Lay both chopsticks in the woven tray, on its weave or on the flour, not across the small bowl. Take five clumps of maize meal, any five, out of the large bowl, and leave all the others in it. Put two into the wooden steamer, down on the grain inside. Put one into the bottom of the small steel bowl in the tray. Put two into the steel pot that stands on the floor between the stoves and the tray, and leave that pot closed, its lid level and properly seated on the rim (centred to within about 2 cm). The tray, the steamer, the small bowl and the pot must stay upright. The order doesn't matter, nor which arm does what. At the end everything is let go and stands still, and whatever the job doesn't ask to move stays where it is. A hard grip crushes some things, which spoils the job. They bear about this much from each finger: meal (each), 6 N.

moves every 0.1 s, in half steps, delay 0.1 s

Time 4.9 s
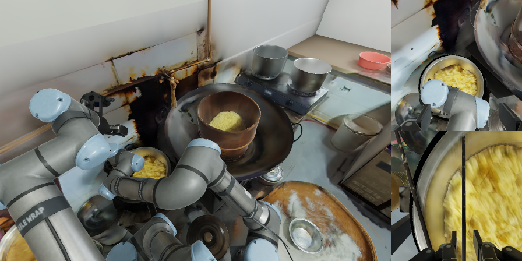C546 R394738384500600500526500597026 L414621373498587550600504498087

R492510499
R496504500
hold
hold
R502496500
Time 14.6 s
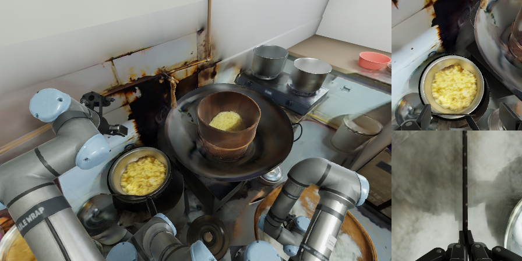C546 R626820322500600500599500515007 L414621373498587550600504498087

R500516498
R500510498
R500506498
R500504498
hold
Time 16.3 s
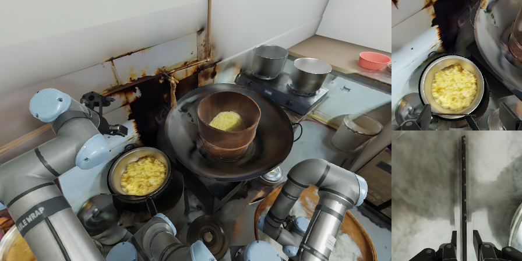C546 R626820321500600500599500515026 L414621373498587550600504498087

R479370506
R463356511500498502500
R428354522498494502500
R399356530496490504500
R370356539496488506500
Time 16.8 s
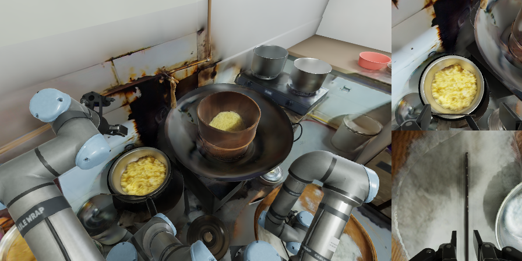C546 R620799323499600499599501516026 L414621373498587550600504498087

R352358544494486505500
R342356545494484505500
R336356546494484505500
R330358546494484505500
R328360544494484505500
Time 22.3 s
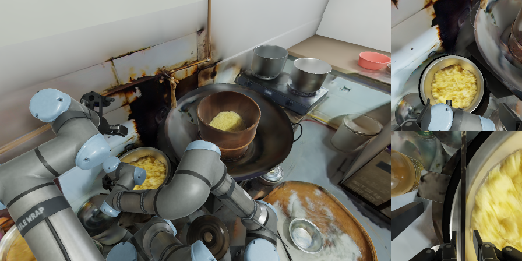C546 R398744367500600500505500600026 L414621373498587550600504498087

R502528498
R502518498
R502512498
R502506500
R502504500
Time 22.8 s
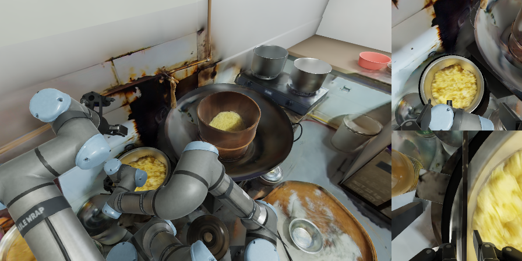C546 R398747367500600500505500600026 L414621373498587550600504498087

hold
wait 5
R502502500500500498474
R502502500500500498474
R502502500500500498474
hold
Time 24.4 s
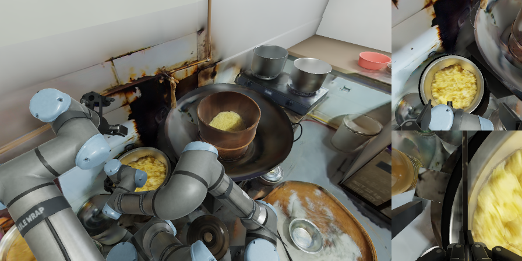C546 R398747367501600500505500600007 L414621373498587550600504498087

R498496500
R498496500
R498496500
R498496500
R498496500
R498496500
R498496500
R498496500
R498496500
R498496500
R498496500
R498496500
R498478500
R498458500
R500424500
R500390502
R516382501496504504493
R532382501494508505493
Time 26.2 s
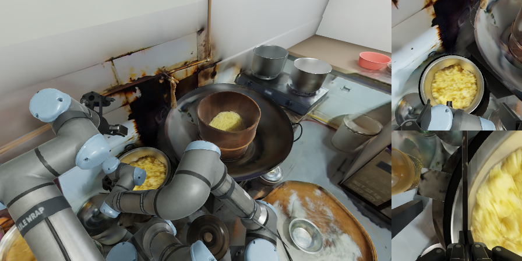C546 R399737366501600500505500600007 L414621373498587550600504498087

R564404499487516509493
R595426498483524513493
R637448496475532516493
R667462494470540520493
R694478488468544521493
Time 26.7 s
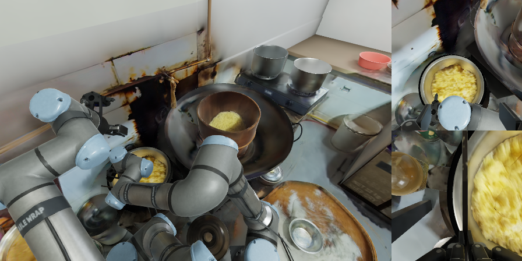C546 R414727366494599490518511598007 L414621373498587550600504498087

R710488484470546520493
R717502474474542518493
R720512466479540514493
R720526458487534509493
R719536452492530505493
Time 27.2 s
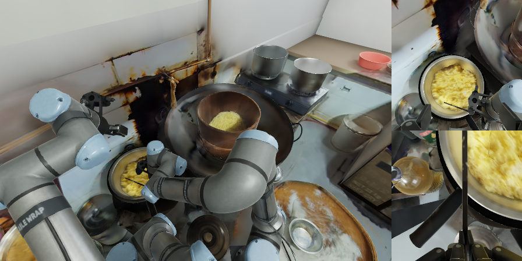C546 R443728363483596480535525590007 L414621373498587550600504498087

R717544448496528504493
R717548446498526502493
R715550444500524500493
R715552444500524500493
R716552442500524498493
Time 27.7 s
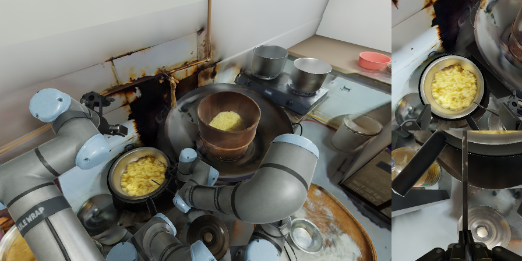C546 R479736354479596481548527584007 L414621373498587550600504498087

R715554444500524498493
R716554442500522498493
R715554444500522500493
R716554442502522500493
R716554442502522500493
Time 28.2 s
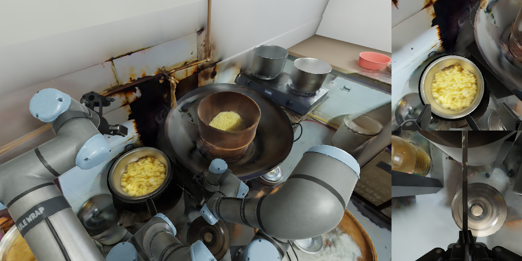C546 R509743347478596483556527578007 L414621373498587550600504498087

R714554442502524500493
R714554442500524498493
R714554442500524498493
R714554442500524498493
R714556440500522498493
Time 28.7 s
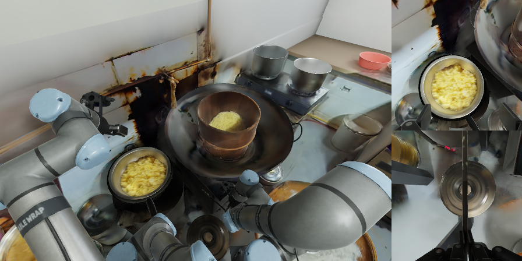C546 R544752338477596486566526570007 L414621373498587550600504498087

R714556440500522498493
R714556440500522498493
R714556438500522498493
R714556440500524498493
R714558440500524498493
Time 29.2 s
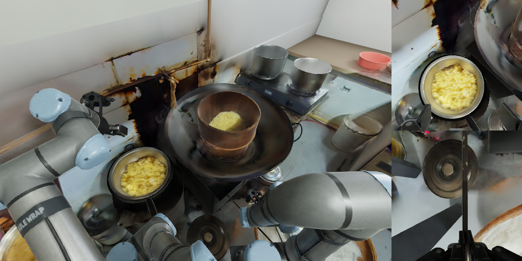C546 R573760330476596489574525563007 L414621373498587550600504498087

R706576435501532494493
R697592430501538490493
R675620424502552482493
R655644419502562474493
R629666419503568470493
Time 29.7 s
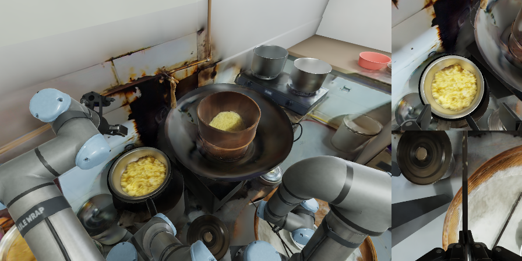C546 R605776319481598494588520544007 L414621373498587550600504498087

R609682419503572466493
R580692434502560472493
R557698449502546476493
R535682465501530484493
R520666478501518490493
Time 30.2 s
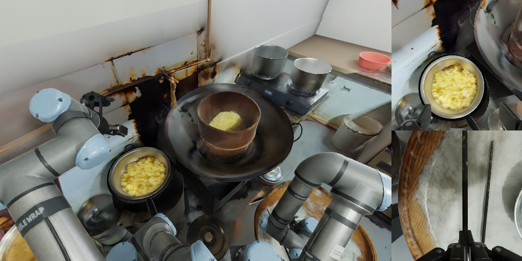C546 R616802311493600499598507519007 L414621373498587550600504498087

R509630487500510496493
R505602492
R502576496
R502558498
R502540500
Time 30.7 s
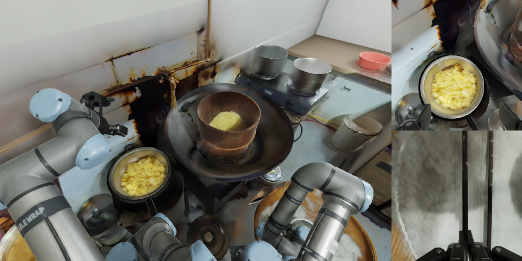C546 R617819309494600499599506515007 L414621373498587550600504498087

R502524500
R502514500
R502506502
R502504502
hold
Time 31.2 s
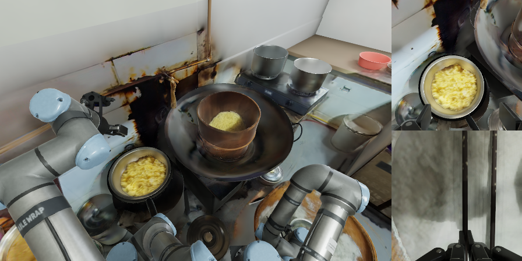C546 R617822309494600499599506515007 L414621373498587550600504498087

hold
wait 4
R500498500500500500519
R500498498500500500519
R500498498500500500519
R500498498500500500519
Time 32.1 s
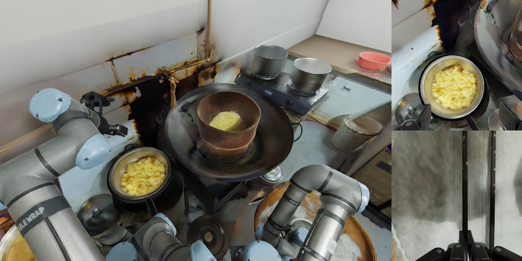C546 R617822309494600499599506514019 L414621373498587550600504498087

R500478500500500500514
R500460500
R500422502
R500392502
R489358507
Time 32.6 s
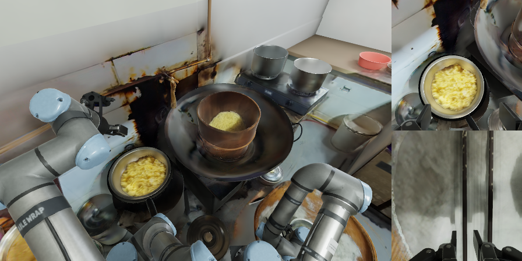C546 R617816309494600499599506514026 L414621373498587550600504498087

R477336514496500500500
R449328530494500503500
R424328544490502505500
R399332558487502507500
R380338568485502507500
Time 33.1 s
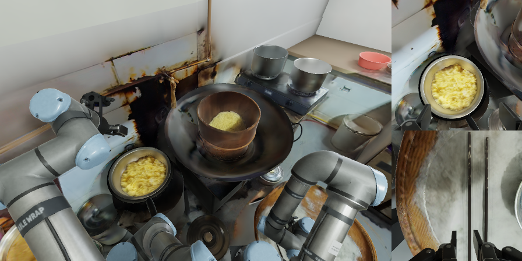C546 R610788315493600496599508513026 L414621373498587550600504498087

R363346575485502507500
R353352578487502507500
R341362577490502505500
R331372578492500503500
R321386577
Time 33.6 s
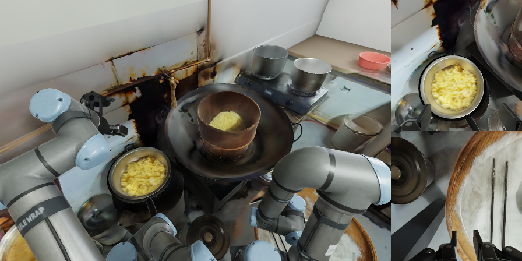C546 R590768326489599490599512512026 L414621373498587550600504498087

R313398577
R307410576500500498500
R301420573502500496500
R297426573504498496500
R295428575506498495500
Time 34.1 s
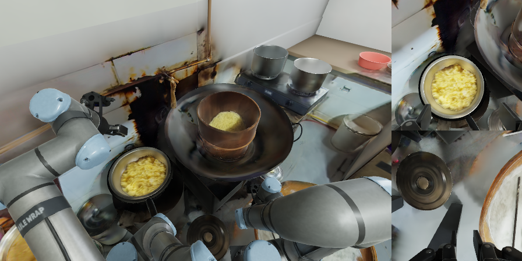C546 R559753339491599490599511512026 L414621373498587550600504498087

R293430575506498495500
R293430577506498495500
R293430577506498495500
R293430577508498497500
R293430577508498497500
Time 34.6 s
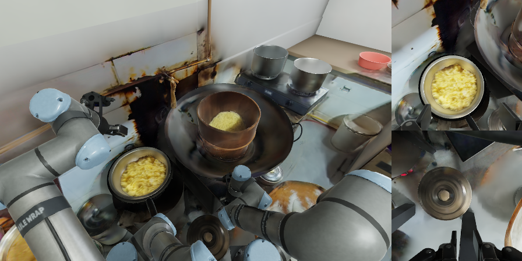C546 R529743351493600493599508513026 L414621373498587550600504498087

R293430575506498497500
R293434577506498495500
R293434579506498495500
R294440583506498495500
R296446589506500495500
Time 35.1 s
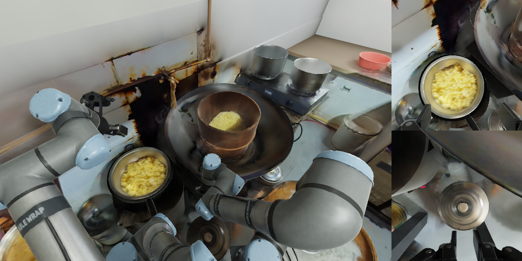C546 R501734362495600496599505515026 L414621373498587550600504498087

R297456597506500497534
R299464603506500497534
R302474612504498496534
R303484618504498496534
R309494624504498496524
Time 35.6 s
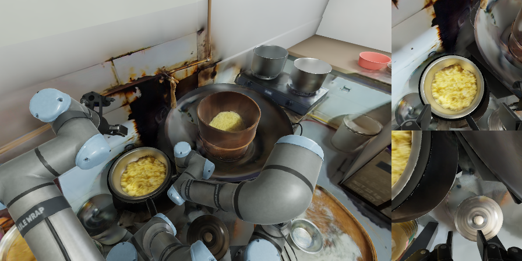C546 R471727377497600499599503515051 L414621373498587550600504498087

R312502631504498496509
R318512637
R319518641
R323524644
R325528646
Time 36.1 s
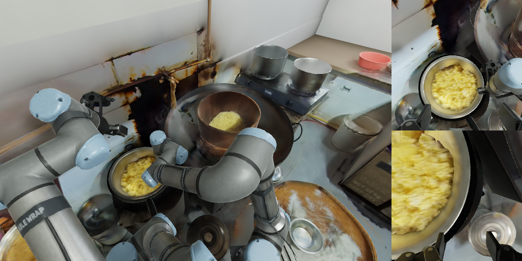C546 R443728397499600501599501516060 L414621373498587550600504498087

R329530648502498498500
R329530648
R331530646
R333530644504500498500
R348528632
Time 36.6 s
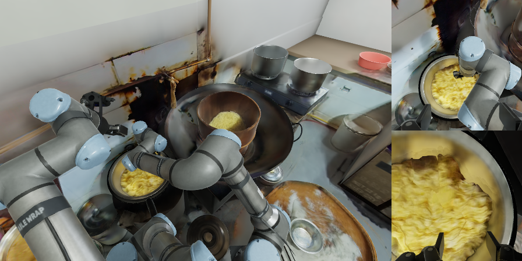C546 R415732422499600502599501516060 L414621373498587550600504498087

R361528619
R392538595
R416548573
R446570550
R465590529
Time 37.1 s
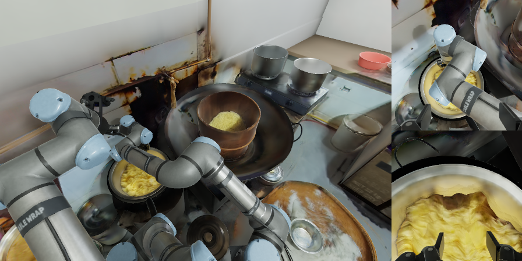C546 R399738435499600503599500516060 L414621373498587550600504498087

R483592517
R491590509
R496566504
R498544502
R500528500
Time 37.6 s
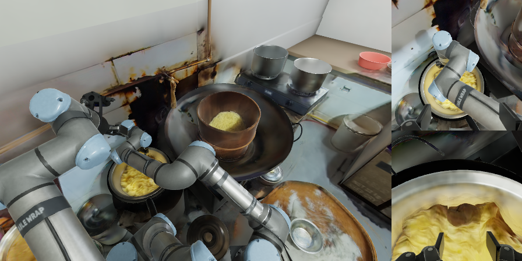C546 R397748437499600503599500516060 L414621373498587550600504498087

R500518500
R500512500
R500508500
R500506500
hold
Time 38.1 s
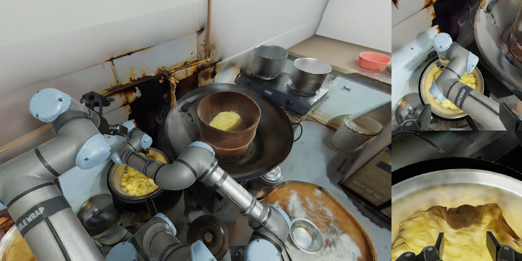C546 R397751437500600503599500516060 L414621373498587550600504498087

hold
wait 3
R500512500
R502524500
R504538502500502500500
R506550501
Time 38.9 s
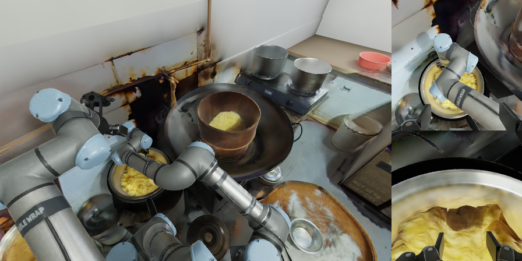C546 R397753437499600503599500516060 L414621373498587550600504498087

R506550501
R506544501
R504538500
R504534500
R504524500
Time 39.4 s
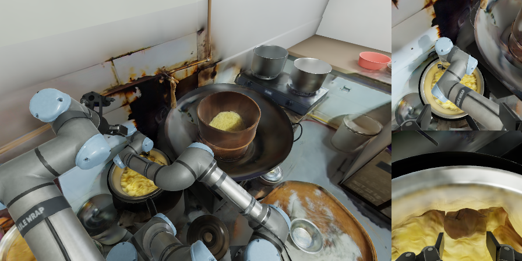C546 R397759437499600503599500516060 L414621373498587550600504498087

R504518500
R504510500
R504506500
R504504500
R502504500
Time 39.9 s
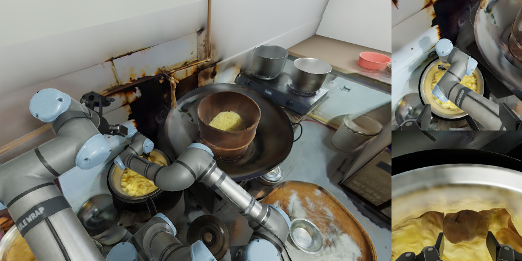C546 R398760437499600503599500515060 L414621373498587550600504498087

hold
hold
hold
hold
R500500500
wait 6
R498500500500502500492
R496500500500502500492
R496500500500502500492
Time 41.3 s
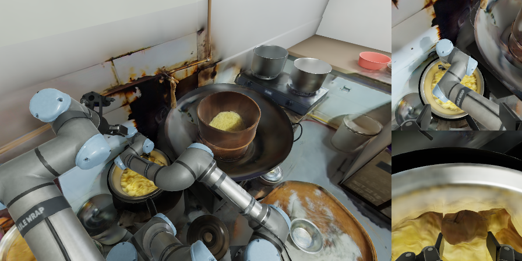C546 R398761437500600503599500515058 L414621373498587550600504498087

hold
hold
hold
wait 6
R498502498500500500505
R498502498500500500505
